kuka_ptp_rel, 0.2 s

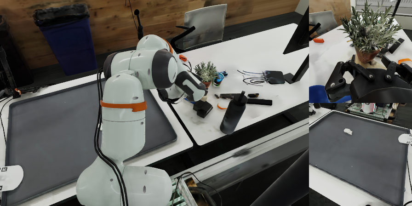R joints -25 39 -23 -105 -140 152 -10, 474 -586 86, 30 -87 -39, -95 -32 -2, 88. Camera -210 -4 880, 62 -26 -74, -39 -92 -1

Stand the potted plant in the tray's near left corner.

PTP_REL {A1 -0.67, A2 1.54, A3 0.03, A4 2.27, A5 0.70, A6 0.05, A7 -0.64}
GRIP(88.2)
